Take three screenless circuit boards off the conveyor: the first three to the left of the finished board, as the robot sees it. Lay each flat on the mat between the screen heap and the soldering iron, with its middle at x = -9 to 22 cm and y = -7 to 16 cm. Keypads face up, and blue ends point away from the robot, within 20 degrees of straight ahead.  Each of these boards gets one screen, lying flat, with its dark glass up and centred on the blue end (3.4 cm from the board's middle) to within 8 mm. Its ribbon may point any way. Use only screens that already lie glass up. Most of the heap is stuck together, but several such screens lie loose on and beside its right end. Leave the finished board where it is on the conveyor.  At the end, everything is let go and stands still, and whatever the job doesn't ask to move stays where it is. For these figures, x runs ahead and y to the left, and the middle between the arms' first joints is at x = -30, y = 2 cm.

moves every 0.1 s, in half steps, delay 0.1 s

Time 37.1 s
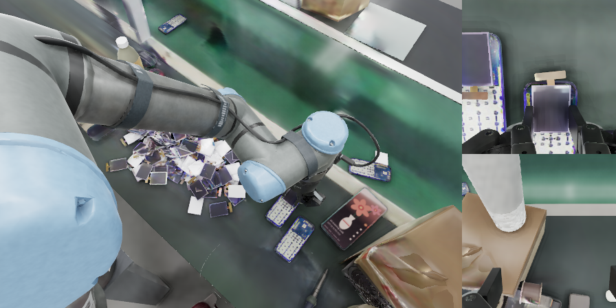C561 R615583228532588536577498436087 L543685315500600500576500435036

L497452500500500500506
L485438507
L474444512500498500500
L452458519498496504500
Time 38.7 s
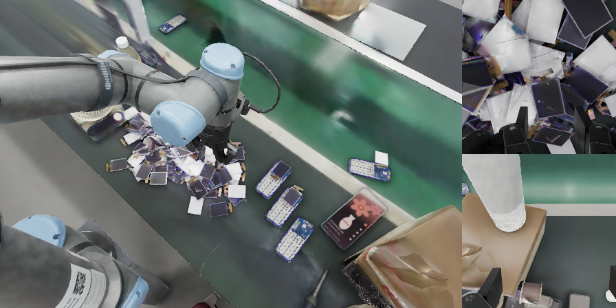C561 R615583228532588536577498436087 L490672335487599489586506449043

hold
L501512504501492502500
L503524510501482504500
L501538512499472506500
L499540508498470507500
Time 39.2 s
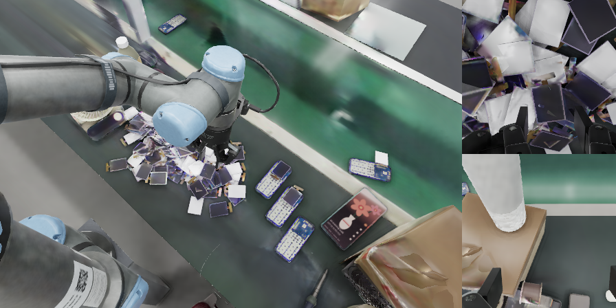C561 R615583228532588536577498436087 L490675337486598489590508457043

L498538504498478504500
L497536500498486504500
L496526498
L496520498
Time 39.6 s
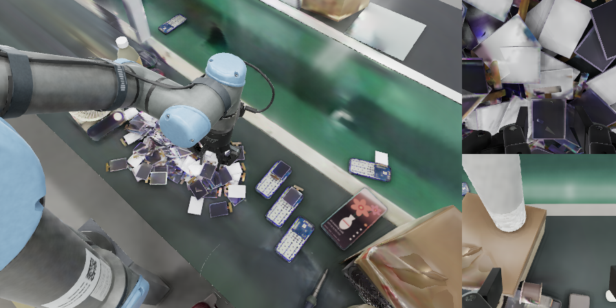C561 R615583228532588536577498436087 L490681337485598486594510467043

L497512500
L497510500
L498506501
hold
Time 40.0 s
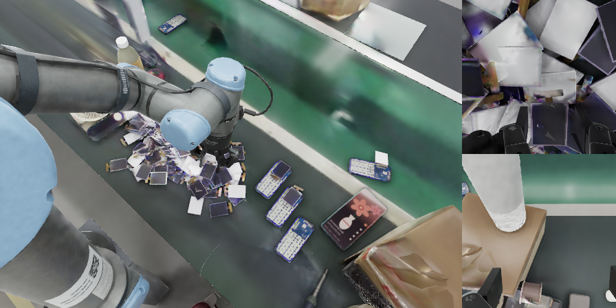C561 R615583228532588536577498436087 L489683336485598486594510468043

hold
hold
hold
L500500500500500500460
L500500500500500500460
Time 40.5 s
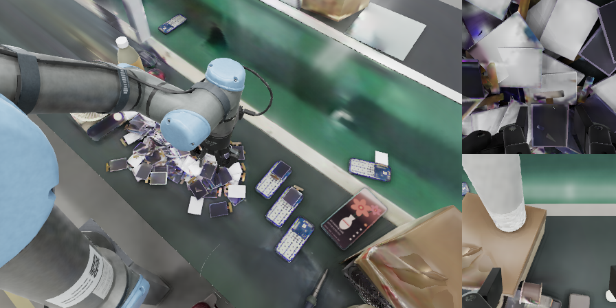C561 R615583228532588536577498436087 L489683337485598486594510468042

L500500500500500500460
L498498501500500500474
L500500500502500499491
hold
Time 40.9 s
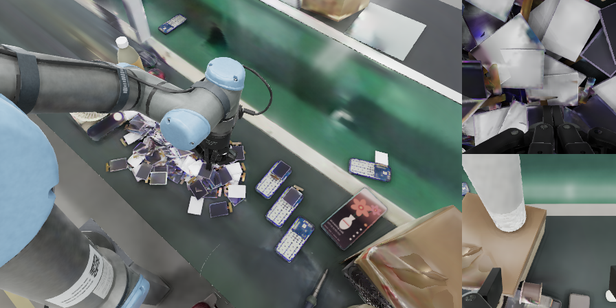C561 R615583228532588536577498436087 L489683337485598486594510468001

hold
hold
hold
L503482500
L504468502
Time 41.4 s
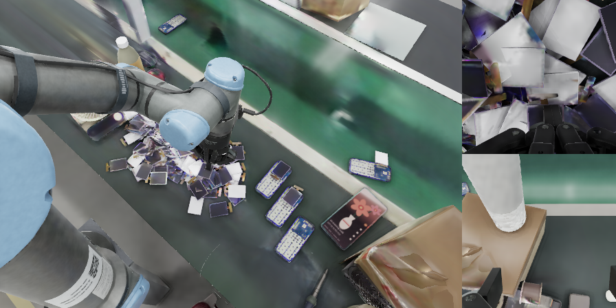C561 R615583228532588536577498436087 L489682337485598486594510468001

L516462511500500500540
L524468515502498499540
L540478522506492495540
L546484528508486491528
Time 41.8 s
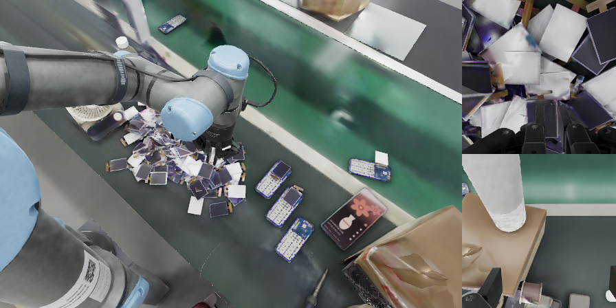C561 R615583228532588536577498436087 L492676339486598487595510469027

L563490540514480489515
L570494545516478488500
L572498545517480489500
L567500542513482490500
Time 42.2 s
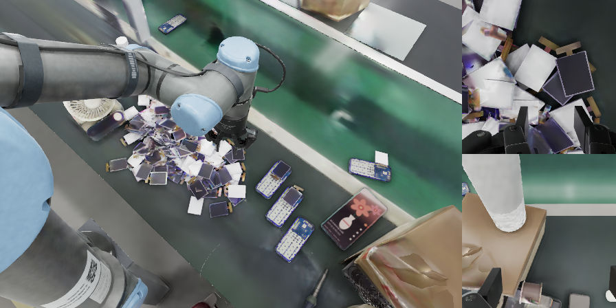C561 R615583228532588536577498436087 L504674347494600496598505483042

L541502524506490495500
L519502508
hold
hold
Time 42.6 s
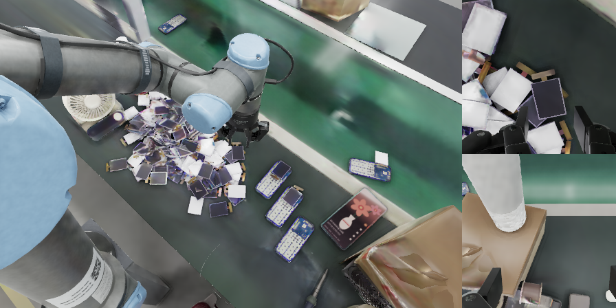C561 R615583228532588536577498436087 L509675350497600498599503488042

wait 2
L499518506501486502500
L498536511501472502500
L497550512501466502500
L496550508500470500500
L498540504500482500500
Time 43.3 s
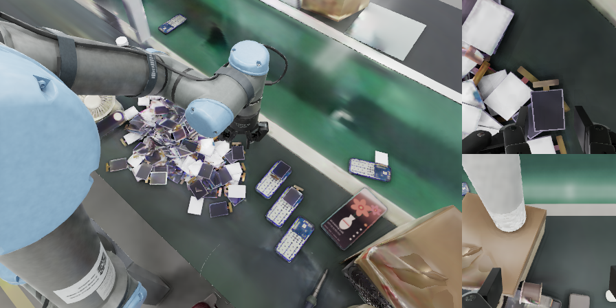C561 R615583228532588536577498436087 L509683352496600498600504506042

L498528501500492500500
L498516501
L497512500
L497506500
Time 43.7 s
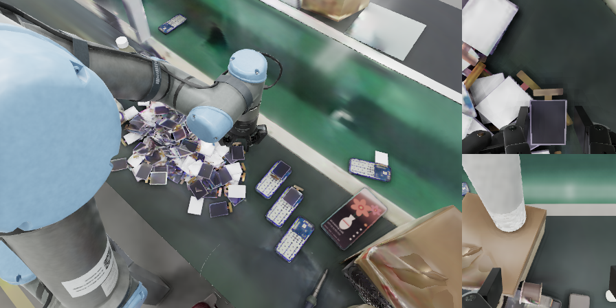C561 R615583228532588536577498436087 L509686352496600498600504508042

hold
hold
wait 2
L497502500
L498502501500500500460
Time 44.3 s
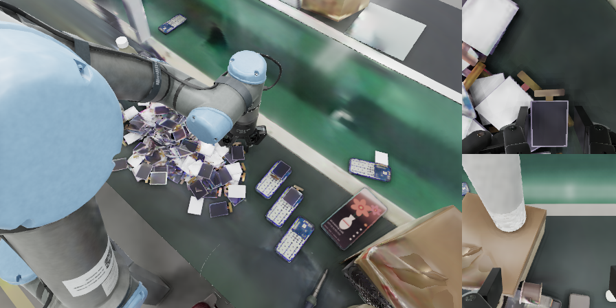C561 R615583228532588536577498436087 L509686352496600498600504508042

L498502501500500500460
L500500503500500500460
L500500500500500500468
L500500500500500500468
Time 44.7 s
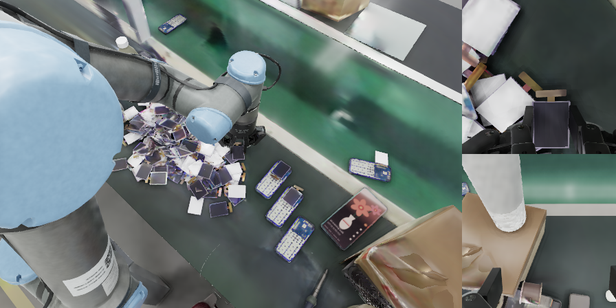C561 R615583228532588536577498436087 L509686352496600498600504508033

L500500500500500500468
L502480499
L503458498
L515444486500504500490
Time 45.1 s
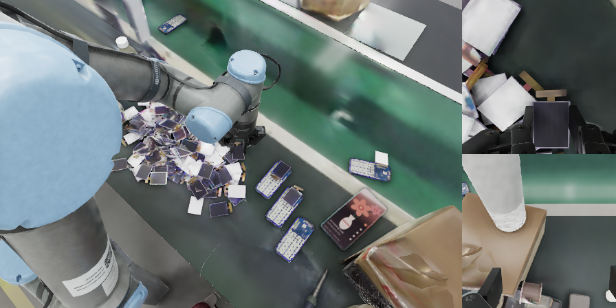C561 R615583228532588536577498436087 L509682352496600498600504508033

L523448475500508500490
L541466451502518499490
L548480438502526499490
L568494411500538497490
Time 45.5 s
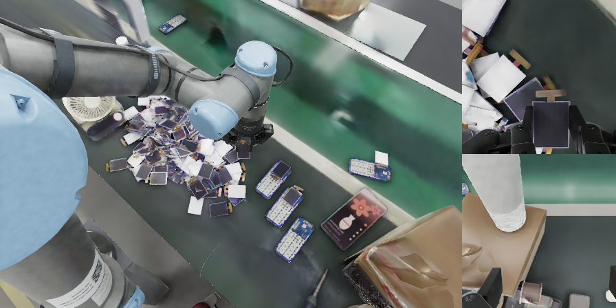C561 R615583228532588536577498436087 L515676345496600499600504498033

L577496396500546497490
L591498382502552496490
L593500381500554497490
L592500380500554497490
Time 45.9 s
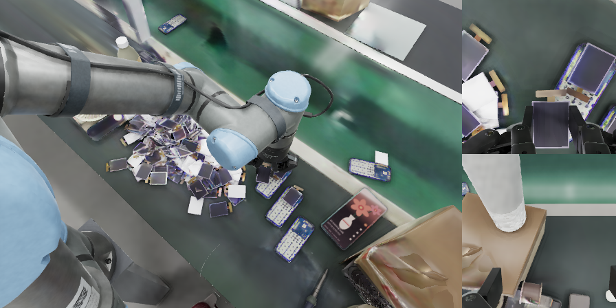C561 R615583228532588536577498436087 L532676322498600500593502464033

L589500379499554498490
L579502392500546497490
L571504405499540498490
L552518430499526498490
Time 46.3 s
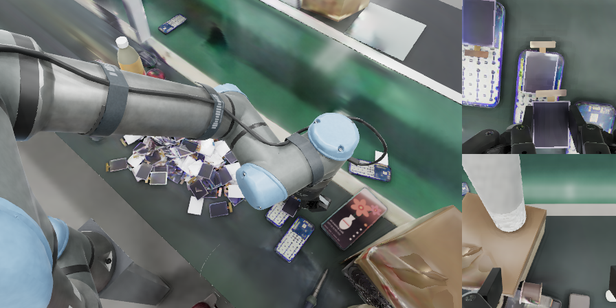C561 R615583228532588536577498436087 L545676305499600501581501441033

L542530446499516498490
L521538471
L511536484
L502528496
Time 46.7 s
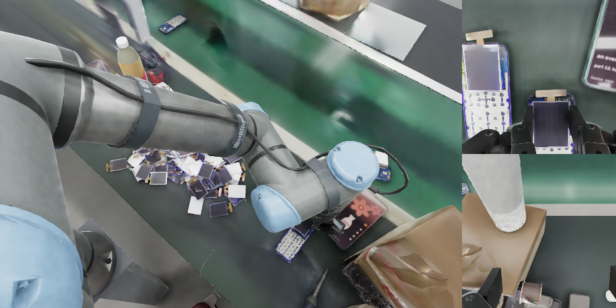C561 R615583228532588536577498436087 L550682298500600500577500436033

L502522496
L500512497
L500506497
hold
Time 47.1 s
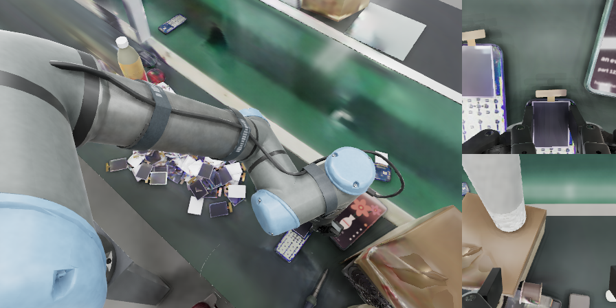C561 R615583228532588536577498436087 L550685298500600500577500436033

hold
hold
L500500497500500500514
L500500497500500500510
L499480498500500500510
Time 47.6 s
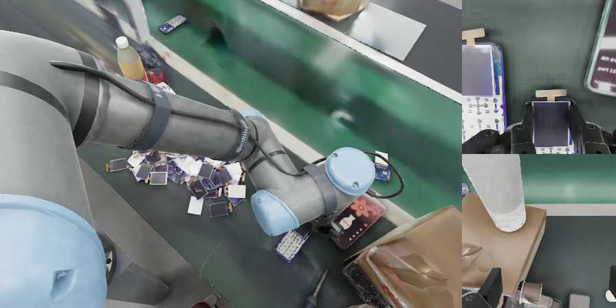C561 R615583228532588536577498436087 L550685298500600500577500436036

L500460500500500500506
L501420502500500500540
L501398502500500500540
L501386502500500500540
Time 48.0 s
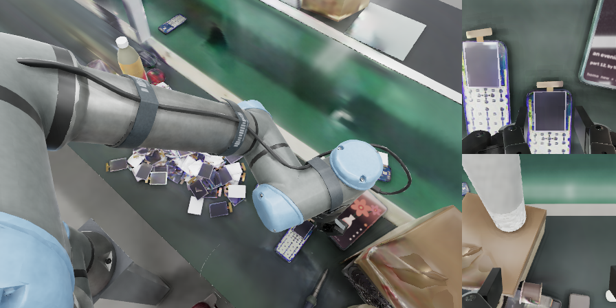C561 R615583228532588536577498436087 L550673298499600500577500436056

L500390500502500499532
L501412502502500499519
L500430500502500499506
L500466500
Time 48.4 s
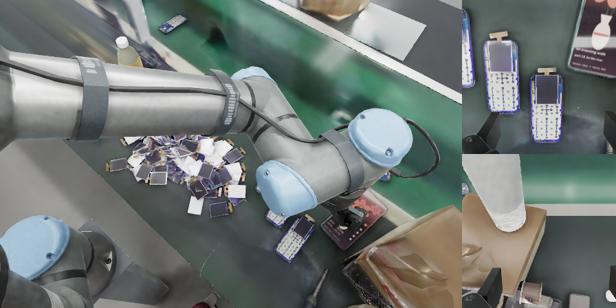C561 R615583228532588536577498436087 L550657298499600500576501436088

L500484500
hold
hold
hold
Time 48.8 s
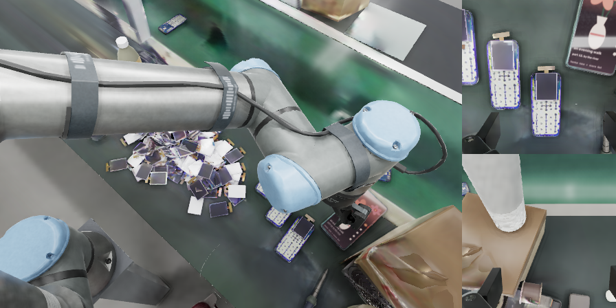C561 R615583228532588536577498436087 L550655298500600500576500436088

hold
hold
hold
hold
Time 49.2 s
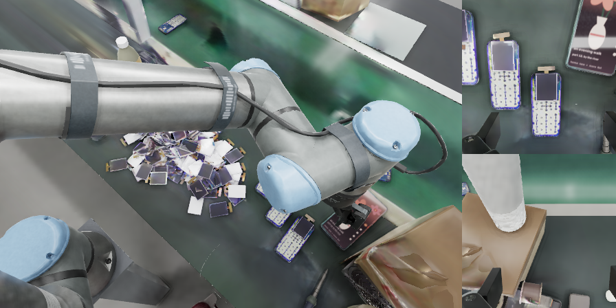C561 R615583228532588536577498436087 L550655298500600501577501436088

hold
hold
hold
hold
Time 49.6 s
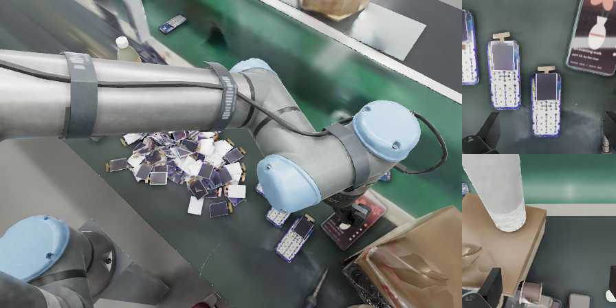C561 R615583228532588536577498436087 L550655298500600501577501436088

hold
hold
hold
hold
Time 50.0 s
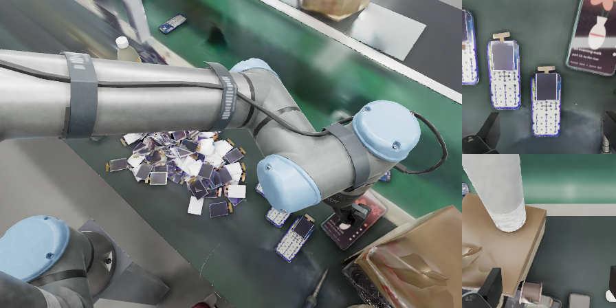C561 R615583228532588536577498436087 L550655298500600501577501436088

done
